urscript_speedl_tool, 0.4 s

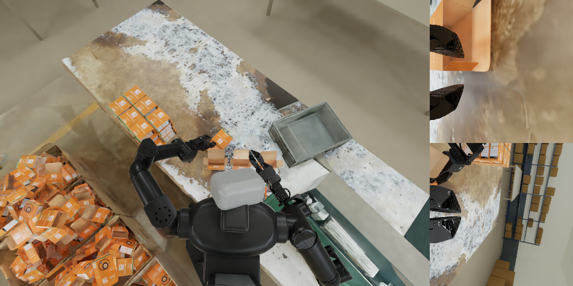R 175 1011 355, -46 10 88, 86 -17 47, 3. L -31 1314 551, 45 75 50, -74 -1 68, 43. Camera 1334, -1 93 37, 100 1 0

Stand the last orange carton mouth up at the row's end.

speedl(in_tool([0.000, 0.000, 0.000, 0.00, 0.00, 0.00]), a=5) # right
rq_move(247) # right
speedl(in_tool([0.000, 0.000, 0.000, 0.00, 0.00, 0.00]), a=5) # left
rq_move(252) # left
